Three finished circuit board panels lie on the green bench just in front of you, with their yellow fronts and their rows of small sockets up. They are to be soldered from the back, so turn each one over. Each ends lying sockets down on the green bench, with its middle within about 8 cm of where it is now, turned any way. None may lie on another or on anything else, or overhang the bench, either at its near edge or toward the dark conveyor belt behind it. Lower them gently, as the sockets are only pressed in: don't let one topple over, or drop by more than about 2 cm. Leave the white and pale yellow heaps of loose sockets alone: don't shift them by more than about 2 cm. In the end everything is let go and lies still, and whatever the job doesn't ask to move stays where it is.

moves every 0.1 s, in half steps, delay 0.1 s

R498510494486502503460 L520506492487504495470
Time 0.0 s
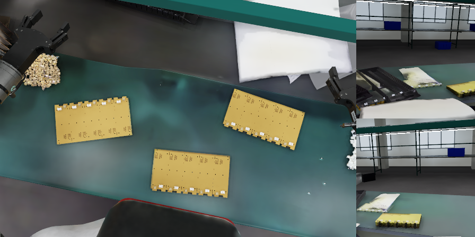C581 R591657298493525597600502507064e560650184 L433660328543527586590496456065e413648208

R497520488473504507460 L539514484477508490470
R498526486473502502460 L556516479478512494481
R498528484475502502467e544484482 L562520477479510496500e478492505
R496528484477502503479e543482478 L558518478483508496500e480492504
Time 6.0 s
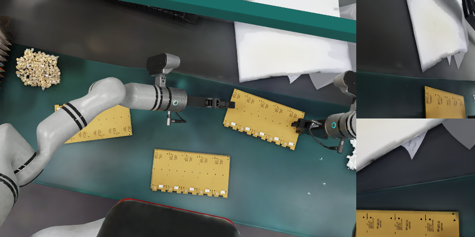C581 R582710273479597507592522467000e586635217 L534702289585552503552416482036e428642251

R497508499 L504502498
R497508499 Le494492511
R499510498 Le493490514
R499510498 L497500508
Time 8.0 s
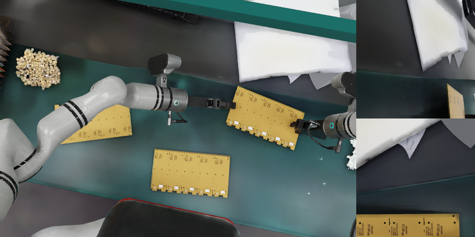C581 R582712273479597507592522468000e585636217 L535702288586552502551416482036e429641253

L522516502
L526510496
L526502496
L523500497
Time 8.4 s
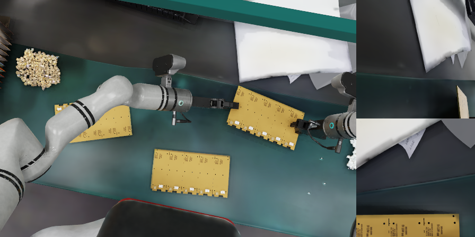C581 R582712273479597507592522468000e585636217 L538705289585552502552416482036e433641253

L523498497
L521500498e512490514
L519500499e511490515
L516498502
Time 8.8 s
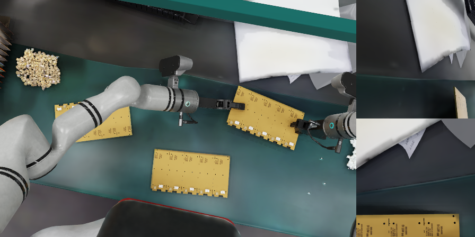C581 R582712273479597507592522468000e585636217 L542705288585552502551416482036e436641254

L512500502
L509498496
L506498498
hold
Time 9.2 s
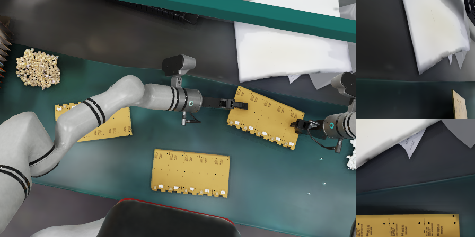C581 R582712273479597507592522468000e585636217 L543705289585552502552416482036e437640255

hold
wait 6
R500492500 L500500500500500500464
R502480499 L500498500500500500464
R511454495 L500492500500500500477
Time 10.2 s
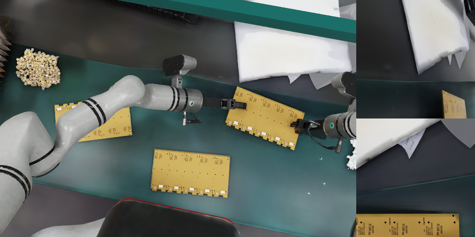C581 R583712273479598507592522467000e586635217 L544705289586552502551416482018e437640256

R518436492 L496490502501500502488
R517450495 L494496502501502502489
R527444491 L492472501497502486489
R537426485 L494444500490500471490e481508491
